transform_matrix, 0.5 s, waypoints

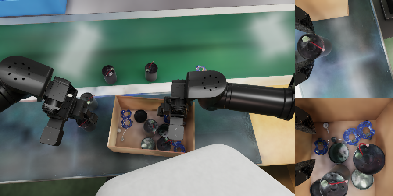R 381 -85 67, 4 -1 -100, 16 99 0, 58. L 371 255 123, -1 0 -100, 28 96 -1, 59. Camera 148 28 861, 38 -2 -93, -7 -100 0
right matrix: -0.987 0.158 0.042 0.381 0.158 0.987 -0.008 -0.085 -0.043 -0.001 -0.999 0.067; gripper: 0.058
left matrix: -0.959 0.283 -0.010 0.371 0.283 0.959 -0.003 0.255 0.009 -0.006 -1.000 0.123; gripper: 0.059

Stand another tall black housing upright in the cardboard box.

right matrix: -0.938 0.338 -0.074 0.397 0.337 0.941 0.028 -0.095 0.079 0.001 -0.997 0.195; gripper: 0.057
left matrix: -0.973 0.229 -0.004 0.378 0.229 0.973 -0.002 0.180 0.003 -0.003 -1.000 0.240; gripper: 0.051
